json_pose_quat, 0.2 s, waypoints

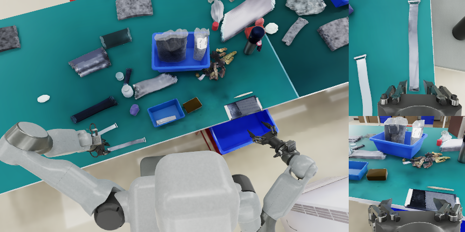R 304 -437 196, 75 35 -56, 42 -91 -1, 89. L 287 365 39, 4 -20 -98, -98 -19 0, 37. Camera 55 -4 1326, 29 -2 -96, -9 -100 -1
{"right": {"position": [0.304, -0.437, 0.196], "rotation": [0.102, -0.864, -0.188, -0.455], "gripper": 0.089}, "left": {"position": [0.287, 0.365, 0.039], "rotation": [0.067, 0.768, -0.632, 0.079], "gripper": 0.037}}

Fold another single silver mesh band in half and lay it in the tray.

{"left": {"position": [0.290, 0.366, 0.037], "rotation": [0.065, 0.769, -0.631, 0.080], "gripper": 0.038}}
